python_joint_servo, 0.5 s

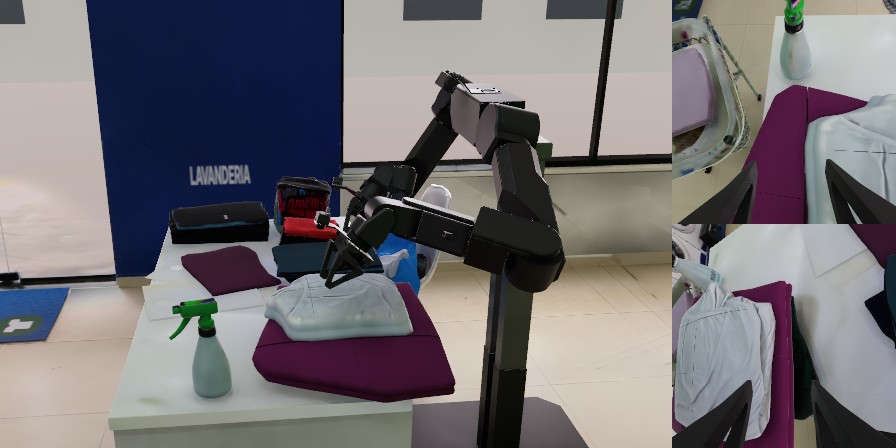R joints -31 6 70 -121 -22 -89 70, 352 43 197, 60 40 -69, -2 -86 -51, 45. L joints 14 -60 -12 110 53 29 -65, 436 437 242, 65 11 -75, 11 -99 -5, 52. Camera 552 1788 853, -9 -94 -34, -100 10 0
right.servo_j([-0.544, 0.112, 1.214, -2.112, -0.378, -1.560, 1.225])
right.gripper.move(0.045)
left.servo_j([0.236, -1.052, -0.218, 1.927, 0.925, 0.503, -1.126])
left.gripper.move(0.052)

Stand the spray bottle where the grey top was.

right.servo_j([-0.539, 0.249, 1.193, -2.180, -0.253, -1.479, 1.324])
right.gripper.move(0.046)
left.servo_j([0.334, -0.908, -0.306, 1.854, 0.785, 0.569, -1.045])
left.gripper.move(0.060)
